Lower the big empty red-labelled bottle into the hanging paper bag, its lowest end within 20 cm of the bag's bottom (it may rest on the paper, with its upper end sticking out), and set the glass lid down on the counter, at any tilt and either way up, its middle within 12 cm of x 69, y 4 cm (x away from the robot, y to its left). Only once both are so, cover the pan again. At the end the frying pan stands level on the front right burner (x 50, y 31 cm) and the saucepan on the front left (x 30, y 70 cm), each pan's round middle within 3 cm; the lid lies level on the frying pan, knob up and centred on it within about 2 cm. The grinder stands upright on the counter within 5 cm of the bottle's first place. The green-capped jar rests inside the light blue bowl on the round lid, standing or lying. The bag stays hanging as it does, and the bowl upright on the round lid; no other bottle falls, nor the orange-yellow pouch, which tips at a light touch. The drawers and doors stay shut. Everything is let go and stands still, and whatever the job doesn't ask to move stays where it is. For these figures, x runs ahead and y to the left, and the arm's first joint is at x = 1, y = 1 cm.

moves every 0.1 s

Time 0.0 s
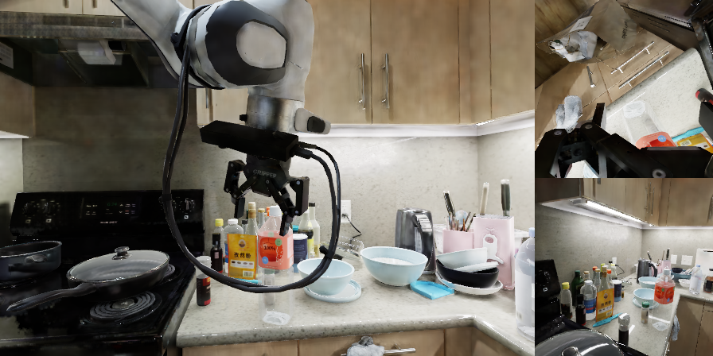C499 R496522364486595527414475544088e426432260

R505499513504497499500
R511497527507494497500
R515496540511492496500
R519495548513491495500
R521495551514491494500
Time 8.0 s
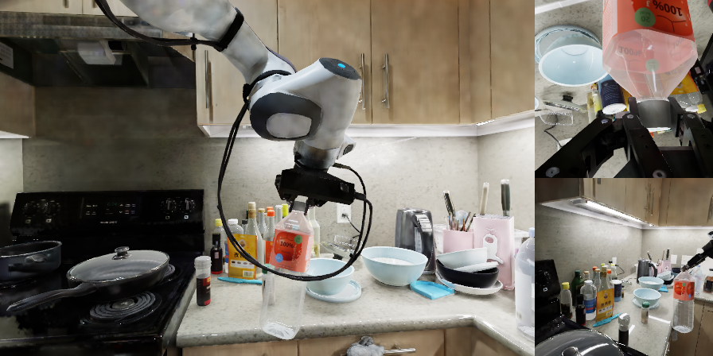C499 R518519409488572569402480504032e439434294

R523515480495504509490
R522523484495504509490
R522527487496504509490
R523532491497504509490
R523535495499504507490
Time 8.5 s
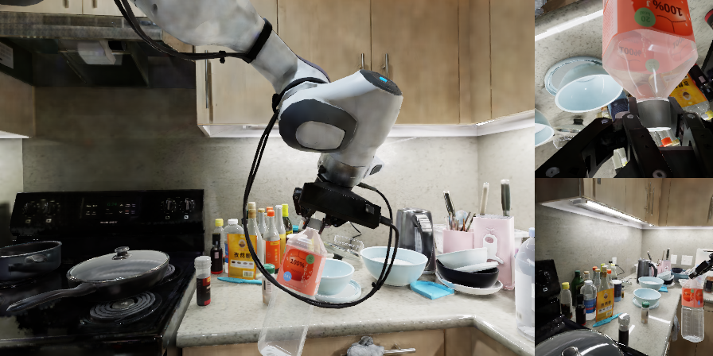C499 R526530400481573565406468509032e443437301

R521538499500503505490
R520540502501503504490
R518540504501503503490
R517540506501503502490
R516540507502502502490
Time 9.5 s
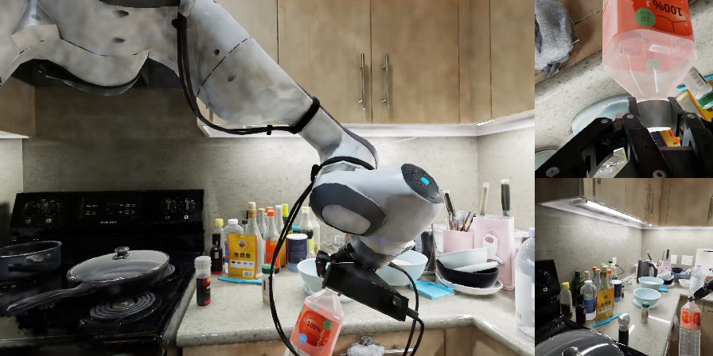C499 R536565399479571567409460514032e456452321

R519539505503502501490
R519538505503502501490
R519538505503502501490
R519538505503502501490
R516524506503502501490
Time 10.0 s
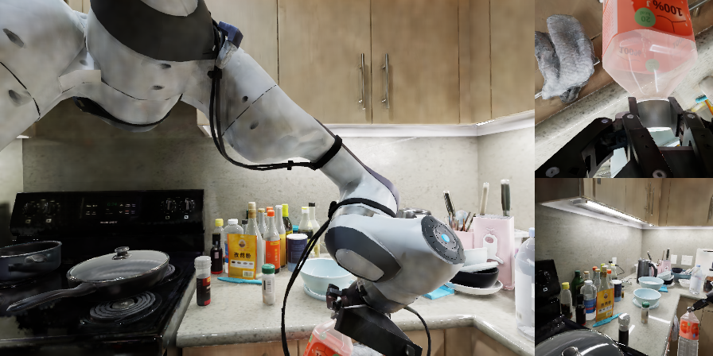C499 R540580398479569569411458515032e463462327

R515522506503502501490
R515518506503502500490
R514517506503502500490
R511511505
R510509505
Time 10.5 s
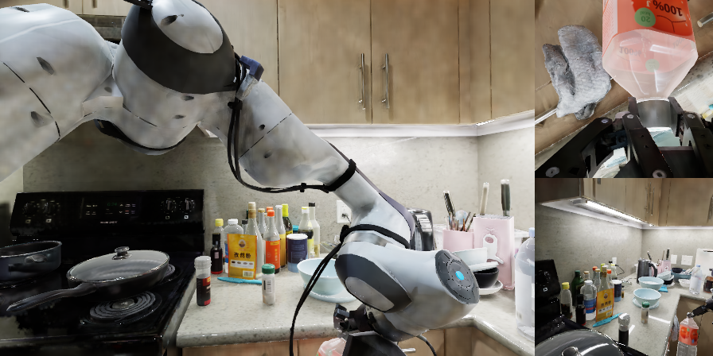C499 R544591397479567571412456516032e469470329

R510506506
R509504506
R509503506
R508503505
R508503505
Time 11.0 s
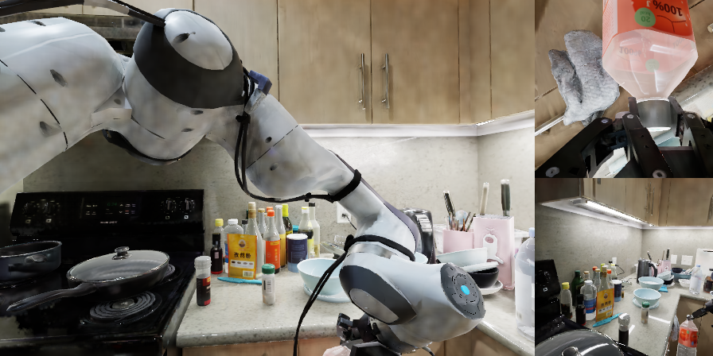C499 R545595397479567571412456516032e471473330

R508503505502501500490
R508502505
R507499505
R507496505
R506493505
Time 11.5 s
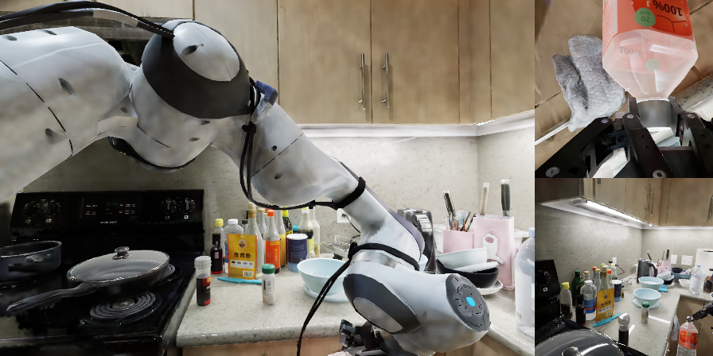C499 R546598397479567571412455515032e472476330

R505492506
R504492506
R504492505
R503493504
R502495502
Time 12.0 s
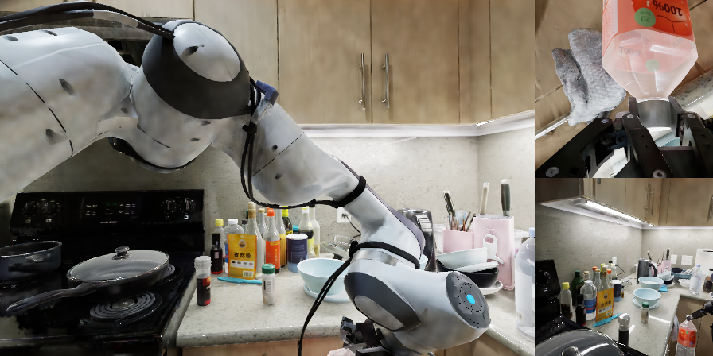C499 R547597398479566572412456515032e473476330

R501497501
R500498500
R500498499
R499498499
R499498499
R499498500
R499498500
R499498500
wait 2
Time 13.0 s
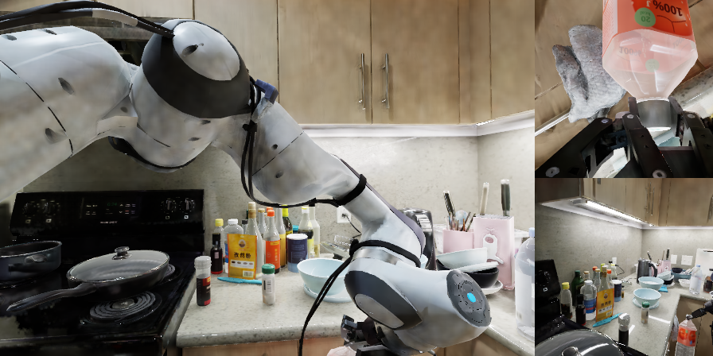C499 R548596398480566572411456515032e473476330

hold
R498501499
R498501499
R499501498
R499501498
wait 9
R494512499
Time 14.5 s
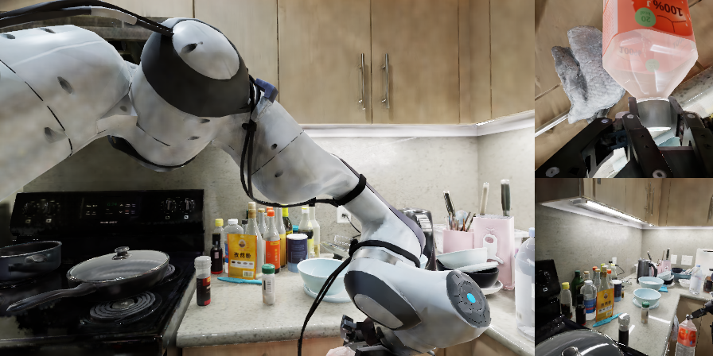C499 R547596398479566572412456515032e472476330

R488523499
R484534498
R483541498
R484546498
R486547498
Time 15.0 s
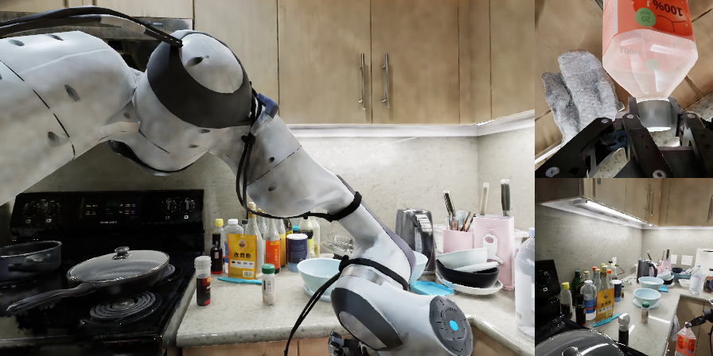C499 R540606398478566572413454516032e473478332

R488546498501500497490
R489544498501500497490
R489544497501499497490
R488544497500499497490
R488544497
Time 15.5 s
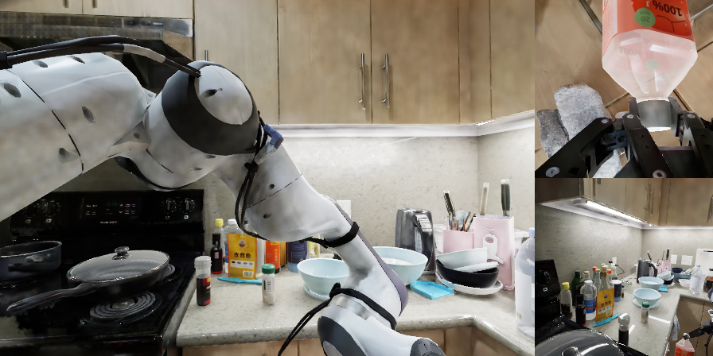C499 R534619397479565573413454516032e474484334

R489544498
R489544498
R489544498
R490545499
R490545499
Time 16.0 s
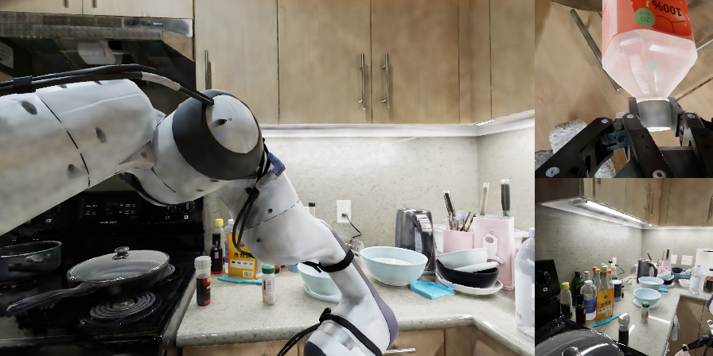C499 R526632396479566572413454516032e475491336

R490546500
R490547500
R491548500
R491548499
R491548499
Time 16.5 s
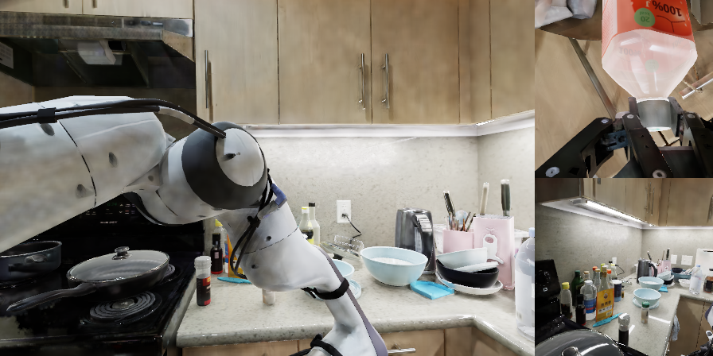C499 R519645395479566572413454516032e475499337

R490548499
R490549499501499497490
R490549499501499497490
R490549498500499497490
R490549498500499497490
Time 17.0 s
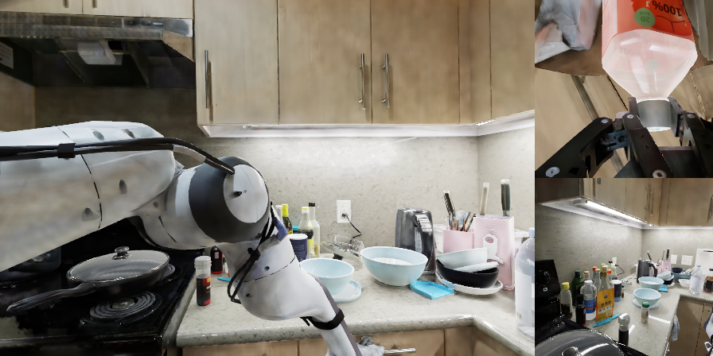C499 R513658395478565573413453516032e476508338

R495539499500499497490
R496537499500499497490
R498535499500499497490
R498534499501500496490
R500529499501500496490
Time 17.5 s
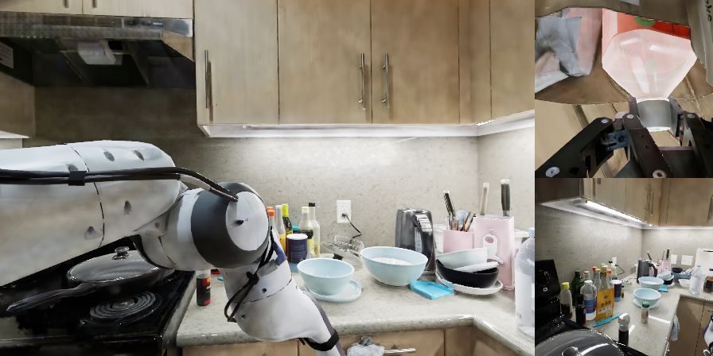C499 R508666395478565572413453516032e476515339

R500528498501500496490
R502526498500499496490
R503524498500499496490
R503523499500499497490
R503523499500500497490
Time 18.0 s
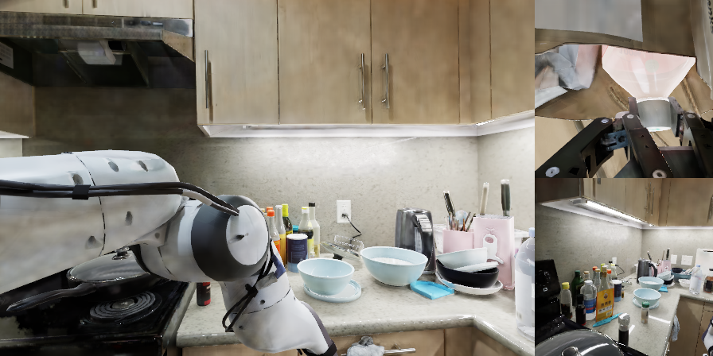C499 R507670394478565572413453516032e475519339

R502524498500500497490
R502524498500500497490
R503521498501500496490
R504518498501499496490
R505516498500499496490
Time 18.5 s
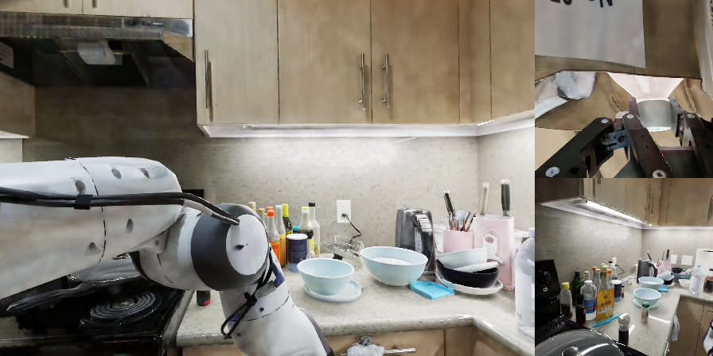C499 R505673394478565573413453516032e475521338

R506514498500499497490
R506514498500500497490
R506514498500500497490
R505513498
R503510498
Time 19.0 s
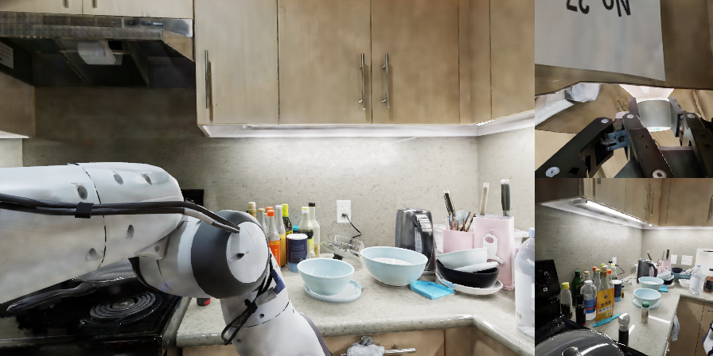C499 R506676394480566572412455516032e475524338

R502506499
R501501501
R501499501
R501497501
R500498500
